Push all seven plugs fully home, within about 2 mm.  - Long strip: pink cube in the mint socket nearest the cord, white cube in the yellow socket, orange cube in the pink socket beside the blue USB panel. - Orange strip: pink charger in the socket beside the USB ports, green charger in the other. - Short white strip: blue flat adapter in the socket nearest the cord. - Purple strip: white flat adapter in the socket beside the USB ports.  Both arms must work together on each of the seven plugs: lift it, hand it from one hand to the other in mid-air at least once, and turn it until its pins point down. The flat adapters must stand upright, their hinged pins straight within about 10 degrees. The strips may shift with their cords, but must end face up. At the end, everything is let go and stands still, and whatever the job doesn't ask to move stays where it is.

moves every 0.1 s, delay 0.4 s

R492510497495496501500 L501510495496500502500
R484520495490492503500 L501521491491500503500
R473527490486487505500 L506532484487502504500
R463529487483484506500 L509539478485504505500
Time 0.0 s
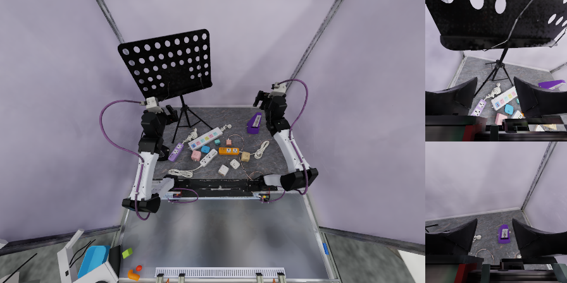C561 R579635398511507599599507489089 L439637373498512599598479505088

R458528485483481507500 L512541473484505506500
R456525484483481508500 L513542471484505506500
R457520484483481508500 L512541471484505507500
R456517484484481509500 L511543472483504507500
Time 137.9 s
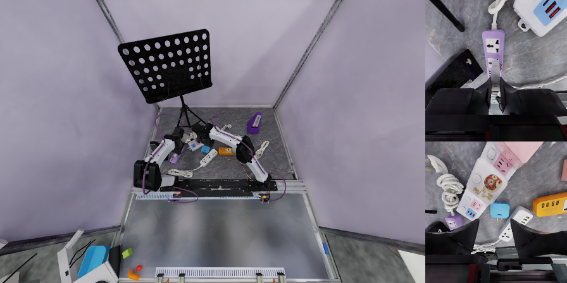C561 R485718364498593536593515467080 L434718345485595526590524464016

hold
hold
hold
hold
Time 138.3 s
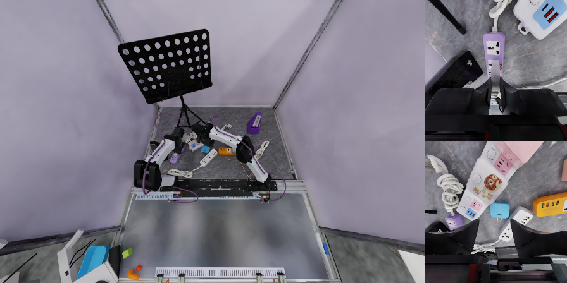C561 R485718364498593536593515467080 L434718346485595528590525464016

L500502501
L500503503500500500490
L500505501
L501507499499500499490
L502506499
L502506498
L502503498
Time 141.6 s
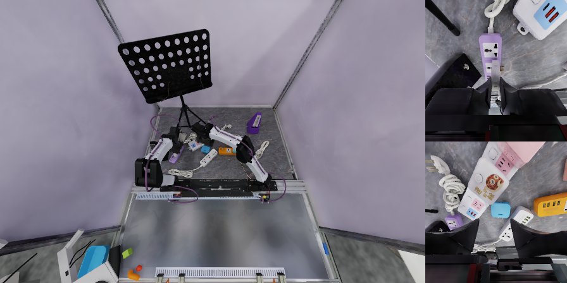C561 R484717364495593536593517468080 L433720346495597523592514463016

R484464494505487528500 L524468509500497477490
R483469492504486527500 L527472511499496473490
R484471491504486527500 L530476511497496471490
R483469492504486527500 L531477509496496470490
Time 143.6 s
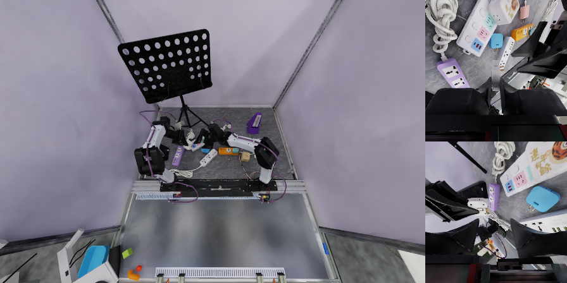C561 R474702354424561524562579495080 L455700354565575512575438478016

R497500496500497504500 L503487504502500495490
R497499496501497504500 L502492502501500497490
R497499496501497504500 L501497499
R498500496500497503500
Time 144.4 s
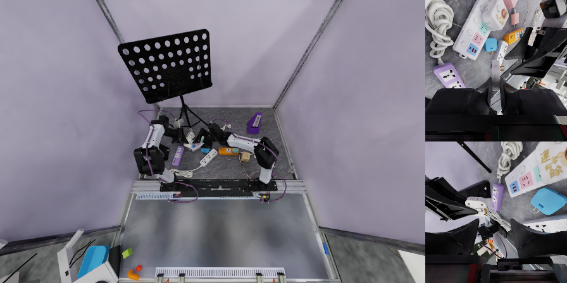C561 R473701354422557524559581498080 L457697355570570514571433477016

hold
hold
hold
hold
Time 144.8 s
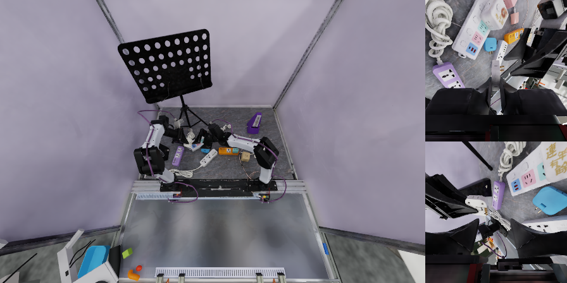C561 R472701353420556522557582498080 L457696355570570514571433477016

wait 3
R499501506501500500500
R497502512
R495505512
R492503510
R489496506504498503500
R488489505505497504500
R489490506505498505500
R491492506505498504500 L502499500
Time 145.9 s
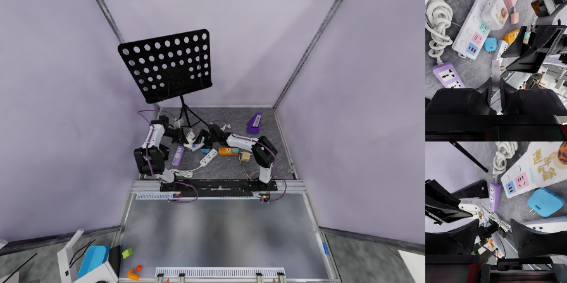C561 R473706355422559521560580495080 L457696355570570514571433477016

R492493506505499504500 L502498500
R494495505504499504500 L503498500
R496498505504499503500 L503498499
R497500504504499503500 L503498499
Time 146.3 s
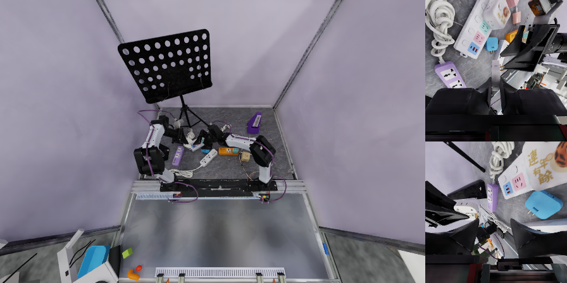C561 R473708356422559520560580496080 L456697355569571514572435477016

R497503504503500503500 L503498499
R498505504503500502500 L502498498
R498507504 L502498499
R498509504 L502498499
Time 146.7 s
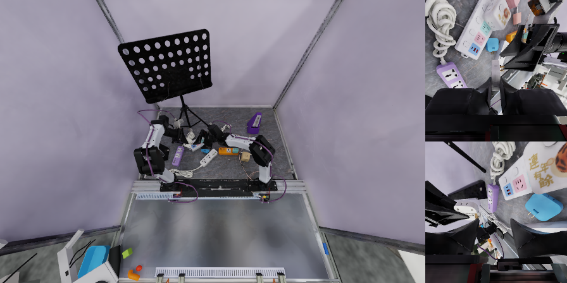C561 R472708356421558520559581497080 L456697356569571514572435477016

R497510503 L503498498
R497511503501501499500 L502498498
R498511502 L502497498
R499512502 L503497498
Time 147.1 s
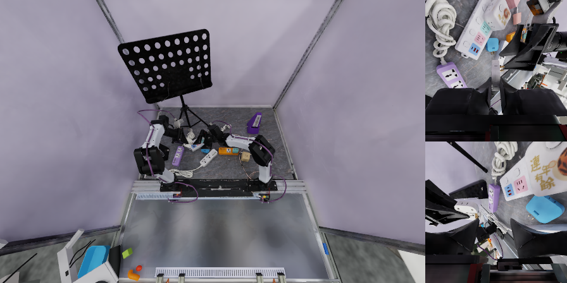C561 R472708356419556520557582498080 L456697356569571514572435477016

R499512502500501497500 L503497498
R499511501500501497500 L503498498
R499511501500501497500 L503498498
R499510502501502497500 L503498498
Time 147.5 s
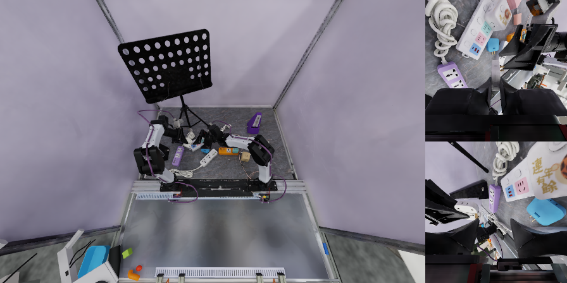C561 R472709357419554520555583499080 L455697356568571515573435477016

R499509501501502497500 L503498498
R499509501501502497500 L503498498
R499509502501502497500 L503498498
R500509502501502497500 L503498498
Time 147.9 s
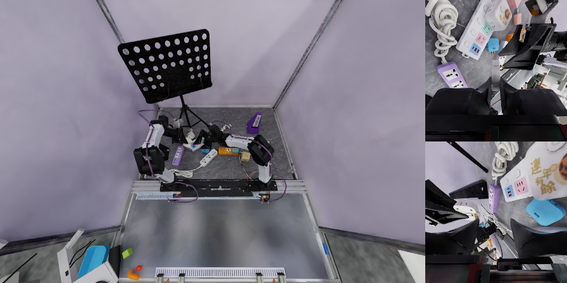C561 R472709357419555519556583499080 L455697356568571515573435477016

R503507501500502497500 L503498498
R505504499500501496500 L503498498
R507500498500501496500 L503498498
R510496497500501496500 L503498498
R511491497500502497500
R512485497501502498500 L495504503501499504490
R508478498502502499500 L492506505502499505490
R503471499503502500500 L492506505502499505490
R496469501504502502500 L492506504502499505490
R490468503505501503500 L493505503502499505490
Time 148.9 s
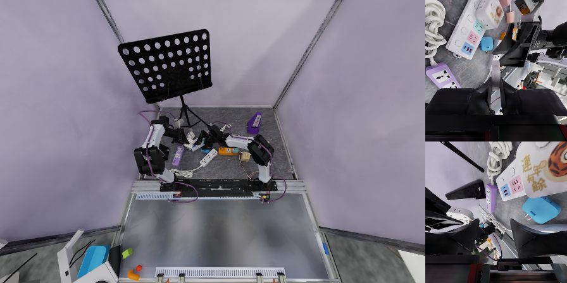C561 R473712356421558519559581497080 L458695354573567512568430478016

R485469505505500504500 L495504503501499504490
R483470506505500505500 L496503502501500503490
R485476504504500504500 L498501501
R486484502503500503500
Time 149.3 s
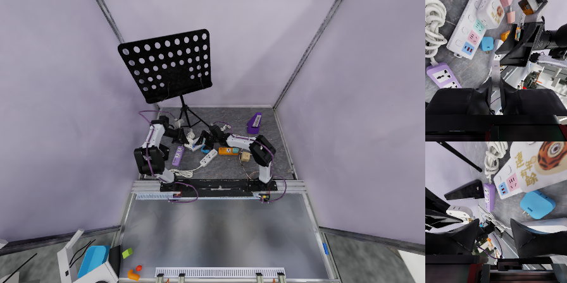C561 R475711356422560519560580495080 L458696354572568512569431478016

R485486502503500503500
R486487502503500503500
R487488502503500503500
R488487502503500503500
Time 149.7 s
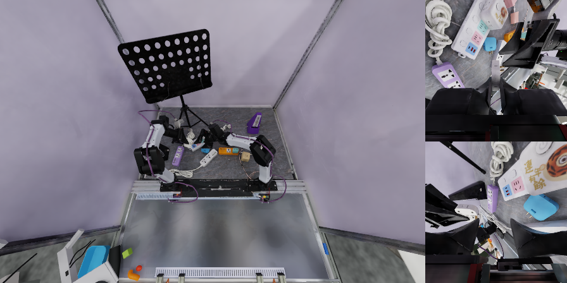C561 R474708357422559521559580496080 L457697355570570513571433477016

R488486503503500503500
R488485503503500503500
R488484503503500503500
R489484502503500503500
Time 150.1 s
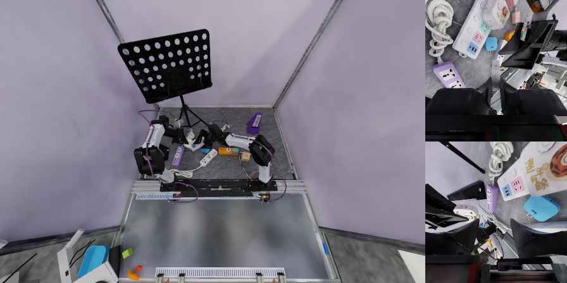C561 R473709357422559520560580496080 L457697355570571513571434478016

R489485502503500503500
R490485501503500503500
R491486501503500503500
R494489500502500503500
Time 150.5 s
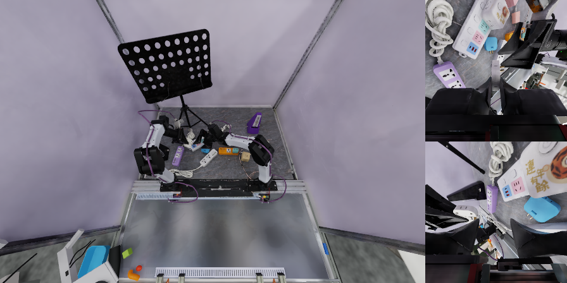C561 R472709357422559520560580496080 L457697355570571513572434478016

R497493500
R498495500
R498495500
R498495500
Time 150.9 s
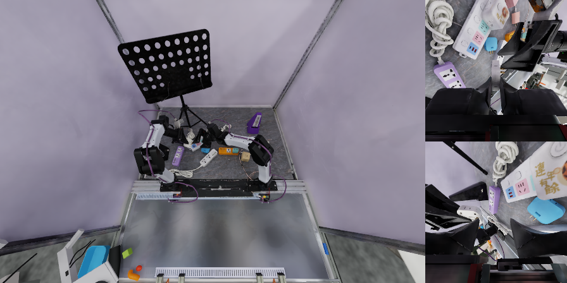C561 R471707358422558522559580498080 L457697355570571513572434477016

R498495500
R498495500
R499496500
R499496500
R499497500
R500497499
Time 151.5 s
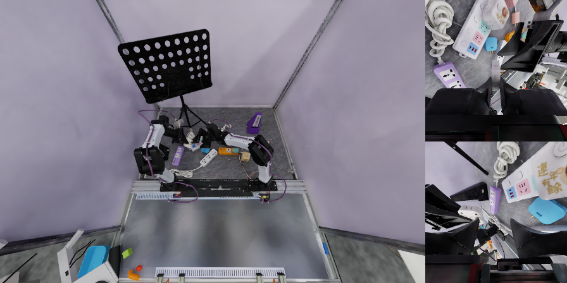C561 R470707358421558522559581498080 L457697355570571513571434477016

R500498499
hold
hold
hold
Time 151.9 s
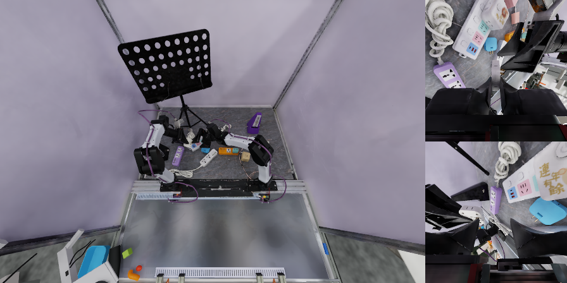C561 R470706358421557522558581498080 L457697355570570514571434477016

hold
hold
hold
hold
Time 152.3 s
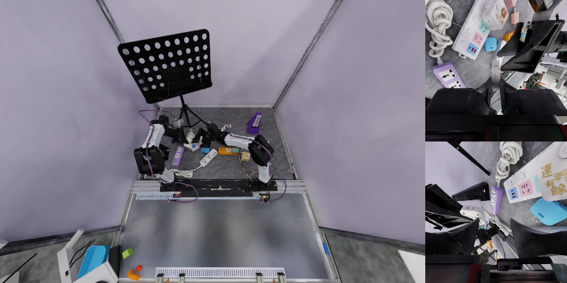C561 R470706358420556522558582499080 L457696355570570514571433477016

R504501497
R507502495
R515505494499500497500
R522508493498501495500
R527507492497502491500
R531509492495503487500
R528508492494504482500
R526508494493505479500
R517503498493505477500
R511498500494505476500
